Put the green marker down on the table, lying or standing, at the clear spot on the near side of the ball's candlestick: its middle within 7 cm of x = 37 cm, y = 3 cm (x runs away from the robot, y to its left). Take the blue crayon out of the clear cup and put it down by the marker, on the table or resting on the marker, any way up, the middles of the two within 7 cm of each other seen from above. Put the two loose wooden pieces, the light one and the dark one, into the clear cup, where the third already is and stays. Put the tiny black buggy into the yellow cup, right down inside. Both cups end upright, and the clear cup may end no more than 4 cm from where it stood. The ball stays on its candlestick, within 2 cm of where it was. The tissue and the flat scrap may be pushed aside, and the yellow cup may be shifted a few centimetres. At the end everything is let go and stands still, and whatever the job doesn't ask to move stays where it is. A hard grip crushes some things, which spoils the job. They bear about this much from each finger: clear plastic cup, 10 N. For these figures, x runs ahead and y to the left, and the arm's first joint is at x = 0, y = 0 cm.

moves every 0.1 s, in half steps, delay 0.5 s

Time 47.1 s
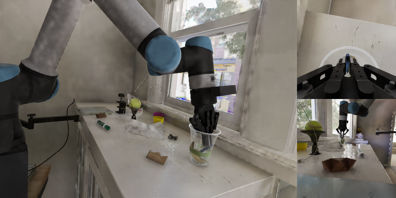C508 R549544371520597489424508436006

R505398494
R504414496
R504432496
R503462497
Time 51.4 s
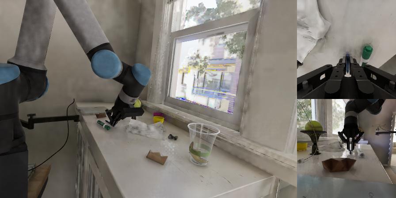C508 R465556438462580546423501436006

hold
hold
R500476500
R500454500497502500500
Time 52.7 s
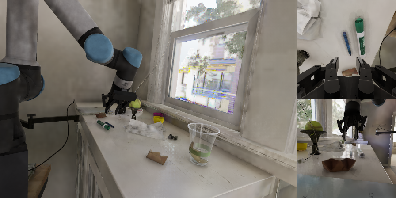C508 R460544444474587542409492460036

R463478561470556497500
R462482565463566499500
R448486583459576497500
R451494580467562497500
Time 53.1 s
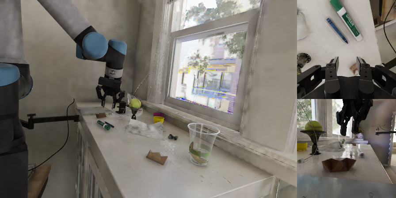C508 R455540453487594531401488494037

R461502560480540498500
R473506544484530499500
R489504520493516499500
R496500510496508499500
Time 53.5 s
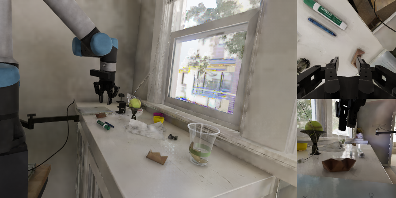C508 R447537464497599514406492532037

hold
hold
R503498503
R503498503
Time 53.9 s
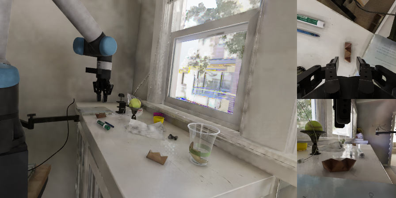C508 R441538474500600501418499557037

hold
hold
hold
R501520501
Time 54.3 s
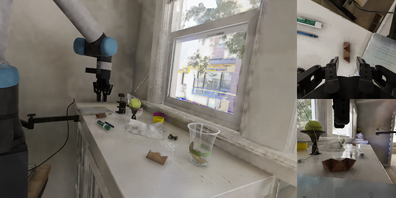C508 R440538474500600499419500558037

R503542500
R501568499
R503578497
R500570497
R500556497
R498538496
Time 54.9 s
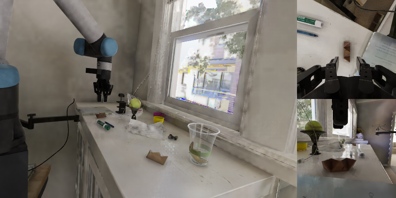C508 R441540475500600500419500558037

R498532496
R498518496
R498510496
R498504496500500500463
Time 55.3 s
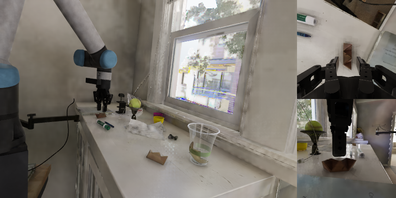C508 R441552475500600500419500558037

R498504496500500500463
R499502499500500500465
R499500499499500501481
R499500499499500501481
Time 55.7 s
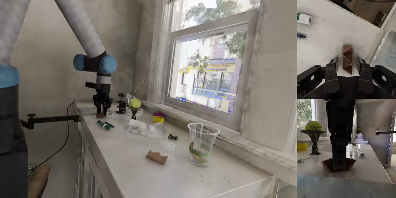C508 R441556475500600500419500558037

R500500500500500500481
hold
hold
hold
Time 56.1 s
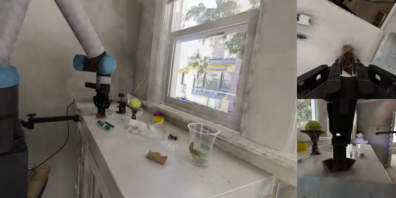C508 R441556474500600500419500558019

hold
R501474499
R503450497
R527428473
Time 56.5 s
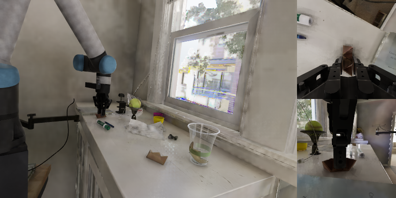C508 R441556474500600500419500558019

R552424453
R582430426
R593440414
R602454404
R602460401
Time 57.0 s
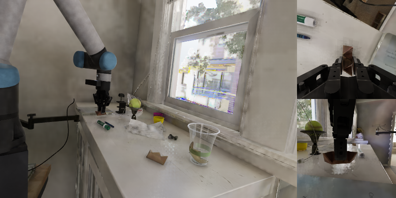C508 R442551473500600499419500558019

R604466400
R604468400
R606472399
R608474401
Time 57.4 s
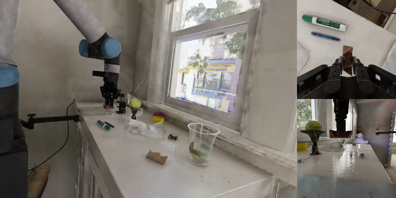C508 R456540460500600499419500558019

R608474401503500500490
R608476401
R606478399
R606480399
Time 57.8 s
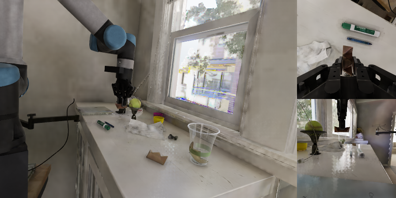C508 R474534442500600499419500558019

R606480399
R609482399
R609484399
R608484398
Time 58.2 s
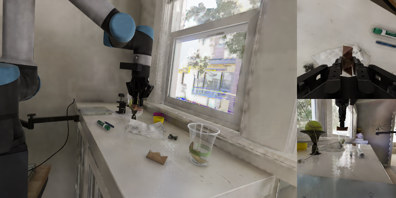C508 R494530423500600500419499558019

R608486398
R608488398
R604494402
R597496407
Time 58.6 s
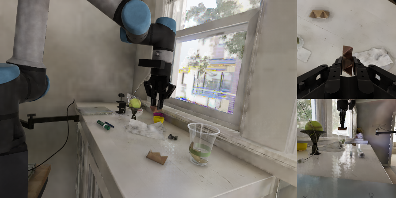C508 R513527405500600501419499558019

R574498432
R553498451
R526500478
R512500490
